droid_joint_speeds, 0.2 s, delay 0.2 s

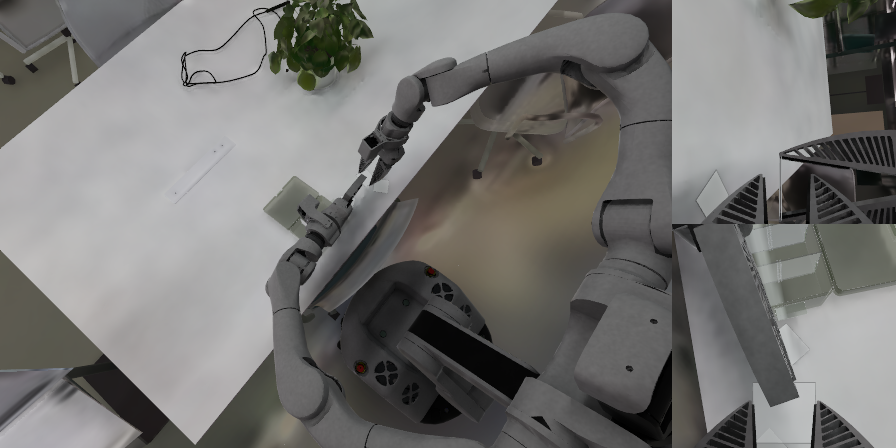R joints 68 -53 -142 -100 60 -28 38, 514 -212 124, 8 30 -95, 97 -25 0, 43. L joints -7 29 87 -63 -128 38 -21, 519 -178 126, 10 -95 -29, -8 -30 95, 31. Camera 308 199 1093, 18 -23 -96, -78 -63 0

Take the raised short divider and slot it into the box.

[0.00, 0.00, 0.00, 0.00, 0.00, 0.00, 0.00, 0.68, 0.01, -0.07, 0.01, 0.07, 0.01, -0.01, -0.01, 0.75]
